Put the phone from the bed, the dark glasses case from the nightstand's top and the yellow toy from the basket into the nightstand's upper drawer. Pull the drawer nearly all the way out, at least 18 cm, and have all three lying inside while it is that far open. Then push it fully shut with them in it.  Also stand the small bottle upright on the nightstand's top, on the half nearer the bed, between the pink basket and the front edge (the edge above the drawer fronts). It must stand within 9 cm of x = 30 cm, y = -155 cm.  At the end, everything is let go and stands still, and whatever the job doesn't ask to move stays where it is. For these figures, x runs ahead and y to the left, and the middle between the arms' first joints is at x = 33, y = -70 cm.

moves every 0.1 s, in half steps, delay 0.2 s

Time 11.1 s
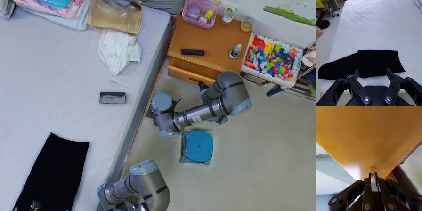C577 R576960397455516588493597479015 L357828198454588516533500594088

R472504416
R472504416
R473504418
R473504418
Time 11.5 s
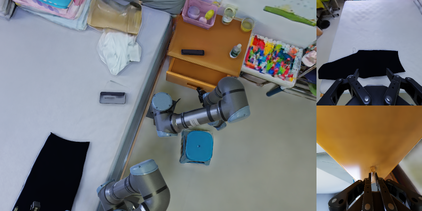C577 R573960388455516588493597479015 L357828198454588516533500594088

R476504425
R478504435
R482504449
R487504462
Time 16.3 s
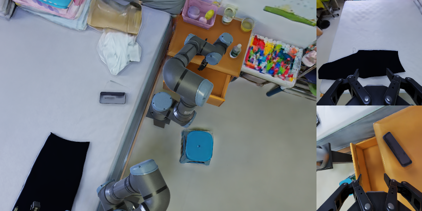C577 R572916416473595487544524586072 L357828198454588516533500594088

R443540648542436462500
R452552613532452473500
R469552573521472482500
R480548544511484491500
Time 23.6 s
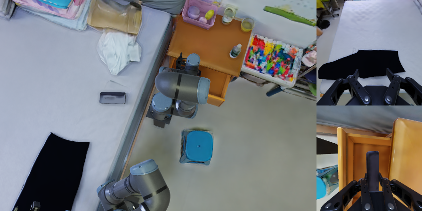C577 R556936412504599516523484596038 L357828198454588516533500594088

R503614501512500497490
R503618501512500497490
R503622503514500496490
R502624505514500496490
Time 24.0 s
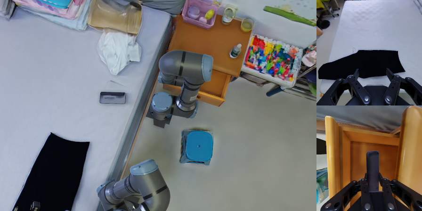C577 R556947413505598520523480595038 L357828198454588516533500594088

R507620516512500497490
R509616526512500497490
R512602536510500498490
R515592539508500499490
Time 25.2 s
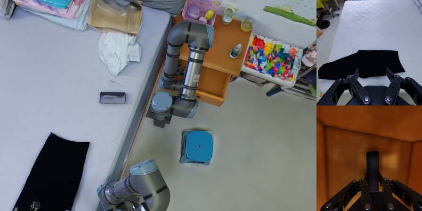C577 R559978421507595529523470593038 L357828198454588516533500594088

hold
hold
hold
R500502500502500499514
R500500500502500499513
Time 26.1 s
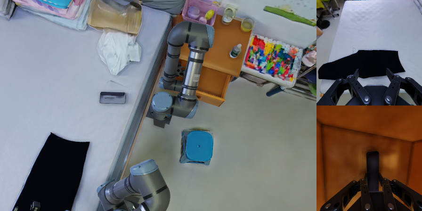C577 R559978421507595530523469592045 L357828198454588516533500594088

R482396449492500501500
R481374447490500502500
R486364458488500503500
R490360467488500503500
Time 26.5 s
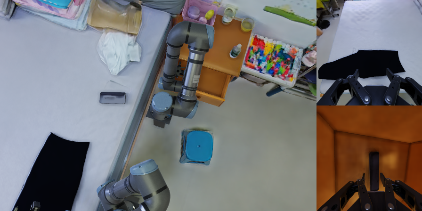C577 R558971417507596528523471593051 L357828198454588516533500594088

R492362477488500503500
R495364483488500503500
R496364486488500503500
R495362489486500504500
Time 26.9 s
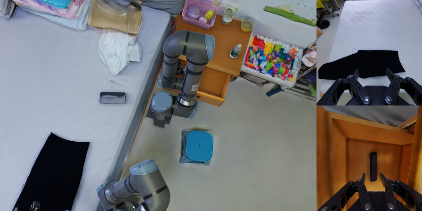C577 R557954414506597523523476594051 L357828198454588516533500594088

R503360512487498501500
R512362532488496499500
R528372577492492492500
R543382617494488487500
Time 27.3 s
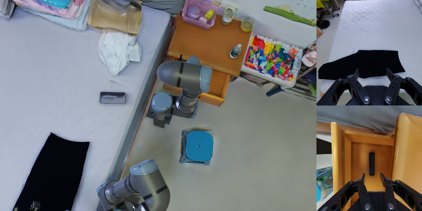C577 R557938413504598518523481595051 L357828198454588516533500594088

R554396653496484482500
R561406677497480479500
R563414691497478477500
R563420697498478477500
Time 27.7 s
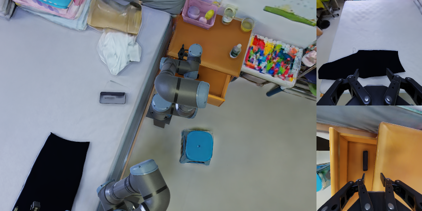C577 R561924426508598516518483597051 L357828198454588516533500594088

R563424702498478475500
R562426704498478475500
R560428705496478476500
R559430708496478476500
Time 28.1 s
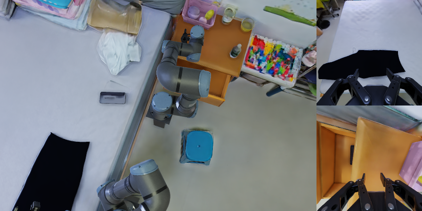C577 R569914449516597516508482598051 L357828198454588516533500594088

R557432709495478474500
R555434709495478474500
R551444699495480474500
R548454687496480476500
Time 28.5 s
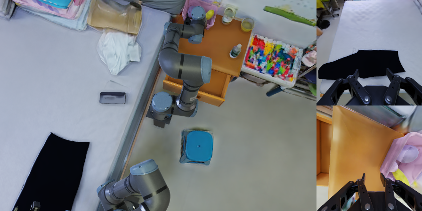C577 R576906474525595517497483599051 L357828198454588516533500594088

R541476652496484480500
R537494624497486484500
R529508581498492490500
R523518551498494495500
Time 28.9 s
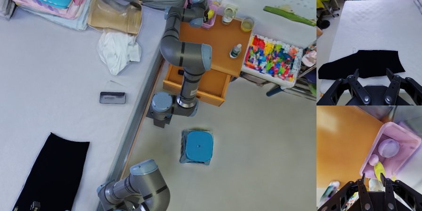C577 R582901497533593518488486598051 L357828198454588516533500594088

R514516527
R508510514
R505504507
hold
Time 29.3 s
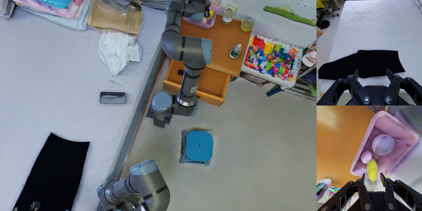C577 R585902505535592518484487598051 L357828198454588516533500594088

hold
hold
hold
hold
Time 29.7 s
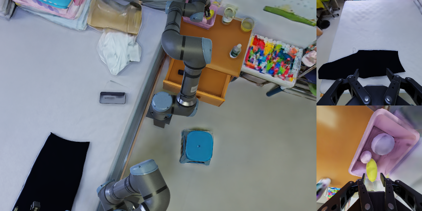C577 R586903505535592518484487598051 L357828198454588516533500594088

R504510500500500500511
R508522503500500500511
R517542508502500499511
R525560511502500499511
R528570514
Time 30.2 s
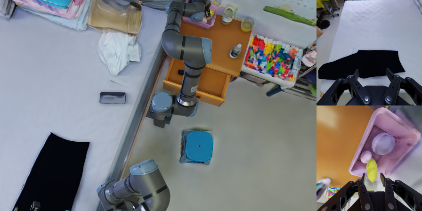C577 R586904505535592518484487598056 L357828198454588516533500594088

R528574514
R525566513
R523558512
R517544510
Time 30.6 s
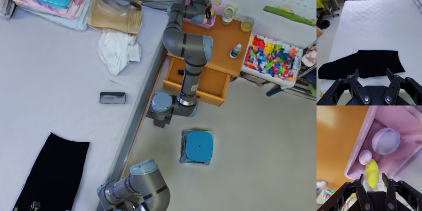C577 R589911507536592518484487598062 L357828198454588516533500594088

R512532508
R507520506
R503512503
R501506502
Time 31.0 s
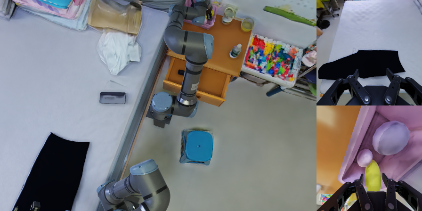C577 R592917508536592518484487598062 L357828198454588516533500594088

R501504502
hold
hold
hold
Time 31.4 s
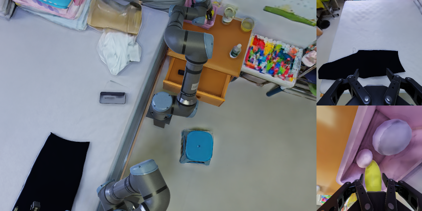C577 R592918508535592518484487598062 L357828198454588516533500594088

hold
hold
R500498500500500500460
R498498501498500501460
R498498501498500501460
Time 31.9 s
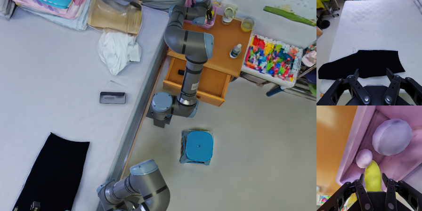C577 R592918508535592518484487598062 L357828198454588516533500594088

hold
R497490497500500500460
R494480496500500500460
R488448492500500500460
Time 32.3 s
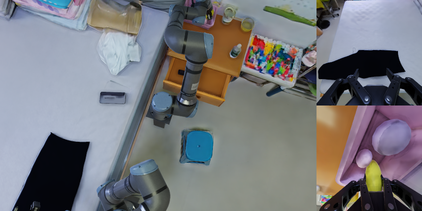C577 R592918509535592518484487598042 L357828198454588516533500594088

R482418488502500499460
R472388482
R465366476
R457354467
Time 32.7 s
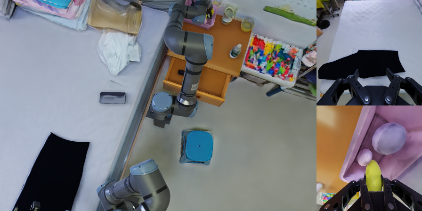C577 R591913508535592518484487598042 L357828198454588516533500594088

R452348460500502500490
R455374437497504508490
R459400417495504513490
R468450383492508527490
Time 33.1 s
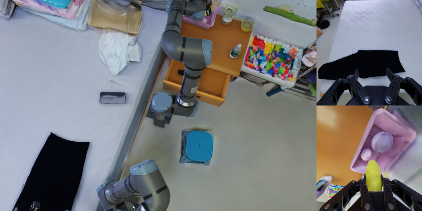C577 R586897504535592518484487598042 L357828198454588516533500594088

R471494351490510537490
R473530324490514546490
R468554309488516551490
R458566300489518555490
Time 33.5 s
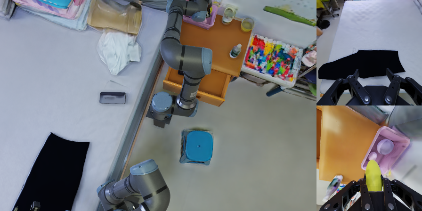C577 R582889492527595514488489599042 L357828198454588516533500594088

R450572297490520557490
R437574298491522559490
R427574300494524560490
R416574305495524559490
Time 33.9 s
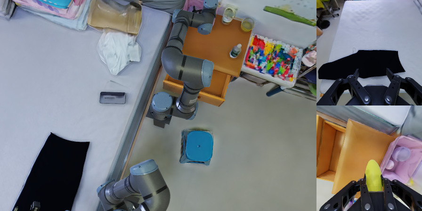C577 R577897465503600508499493600042 L357828198454588516533500594088

R408574307496526561490
R398574313499528562490
R391574318501530561490
R383578329503532562490
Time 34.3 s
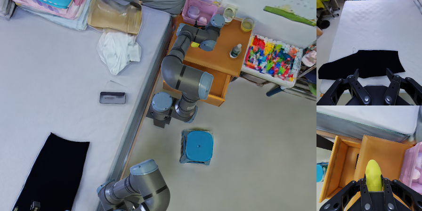C577 R568905445481598506509496600042 L357828198454588516533500594088

R379584335505532561490
R391598362506530552490
R407610388506526543490
R433606422505518531490
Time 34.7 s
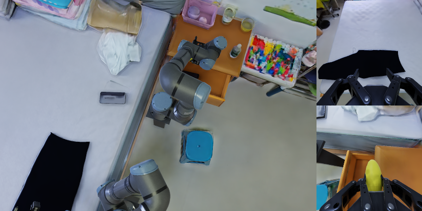C577 R555915424458590510522499597042 L357828198454588516533500594088

R455602448502512519490
R473580468500506511490
R485560480501502506490
R491540489
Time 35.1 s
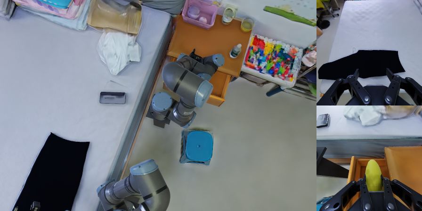C577 R546927413446583516531501595042 L357828198454588516533500594088

R495524493
R496514495
R498506496
R499504498
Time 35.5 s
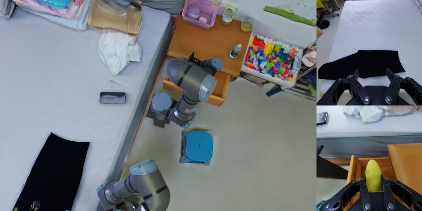C577 R545933412445582517531502595042 L357828198454588516533500594088

hold
hold
hold
hold
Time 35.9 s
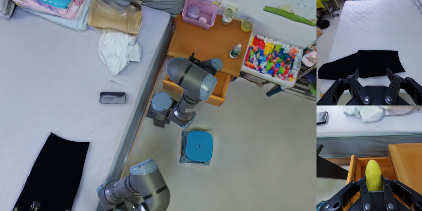C577 R545934411445582517531502595042 L357828198454588516533500594088

hold
R500510500
R500522500
R500554500
R500584500
R500620500
R500646500
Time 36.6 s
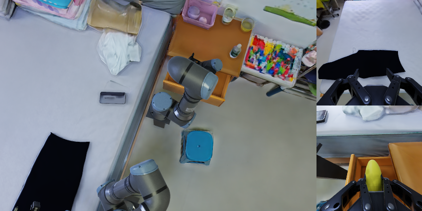C577 R545937411445582517531502595042 L357828198454588516533500594088

R500654500
R500654500
R499636498
R500620500
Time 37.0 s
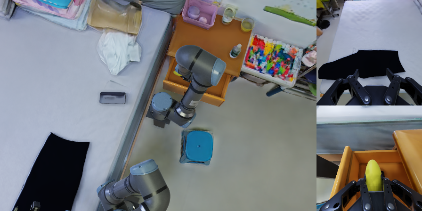C577 R545952412445582517531502595042 L357828198454588516533500594088

R500596500
R500580500
R500558500
R501542502
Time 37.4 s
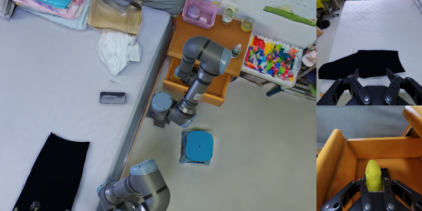C577 R545967411445582517531502595042 L357828198454588516533500594088

R501528502
R503516501
R503510501
R503506501
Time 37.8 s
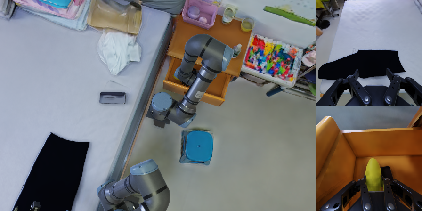C577 R544973411445582517531502595042 L357828198454588516533500594088

hold
hold
hold
hold
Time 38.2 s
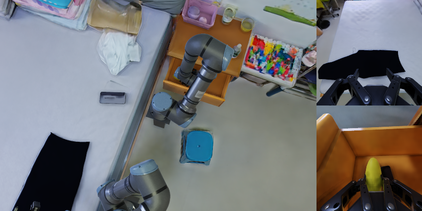C577 R545974411445582517531502595042 L357828198454588516533500594088

R501500502499500498516
R501500502499500498516
R501488502499500498516
R500478500499500498516
R500442500500500500515
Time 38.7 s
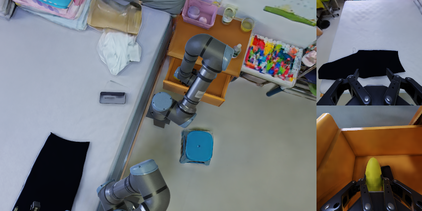C577 R545974411445582517531502595042 L357828198454588516533500594088

R497412499
R497374499
R497346499
R497326499
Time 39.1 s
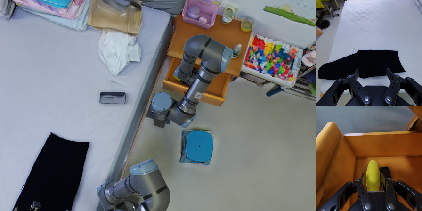C577 R545968412445582516531502595057 L357828198454588516533500594088

R497314497
R485314505497498499500
R472316510495498498500
R433340527484492494500
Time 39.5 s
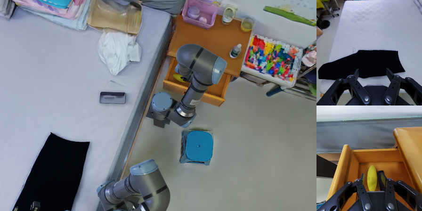C577 R545949412445582516531502595057 L357828198454588516533500594088

R400362540474486492500
R361386546468482486500
R331404548463478481500
R309418538463478475500
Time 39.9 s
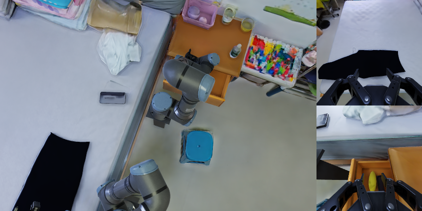C577 R539929415446584510529507596057 L357828198454588516533500594088

R296428529463476470500
R288438511468478466500
R284444495472478462500
R284452475480480461500
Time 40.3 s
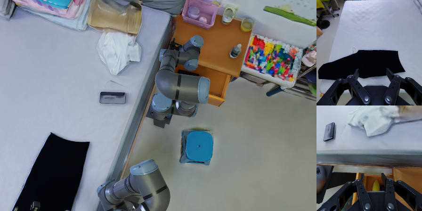C577 R517919420454589492521520596057 L357828198454588516533500594088

R284458462486480458500
R287466443493480459500
R291470428497482460500
R297476411504482463500
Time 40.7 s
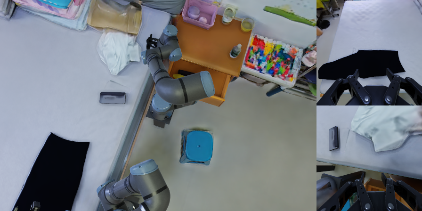C577 R491913419471593479516527595057 L357828198454588516533500594088

R303480395509484465500
R312486377515486469500
R322492364518486472500
R335500350523486477500
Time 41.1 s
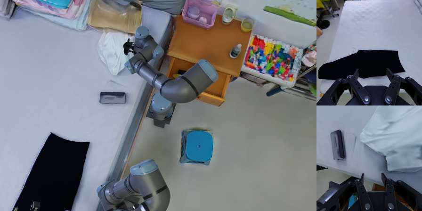C577 R464910408490597478513523596057 L357828198454588516533500594088

R347508336525488482500
R361518325526488489500
R373526318525488493500
R396540323523490498500
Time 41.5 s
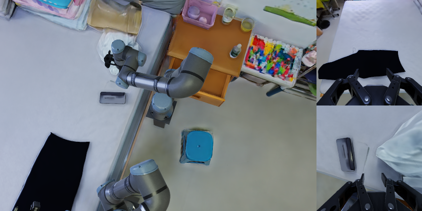C577 R446910392499599486509514599057 L357828198454588516533500594088

R414552330521490502500
R441564366517494503500
R463570401512496503500
R480562439507498501500
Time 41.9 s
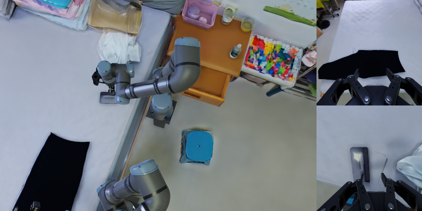C577 R432914372502600496505504600057 L357828198454588516533500594088

R492552466
R499536483
R500522491
R502512495
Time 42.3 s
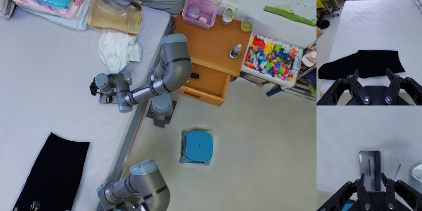C577 R428921363500600500504500600057 L357828198454588516533500594088

R501506497
R502504499
hold
hold
